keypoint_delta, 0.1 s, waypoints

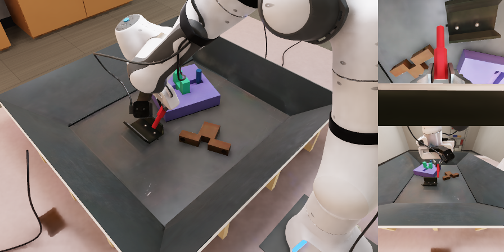R -79 654 728, 24 97 7, -57 8 82, 23. Camera 803, 0 72 70, 100 0 0

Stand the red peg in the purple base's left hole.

R487499525502496527529492490
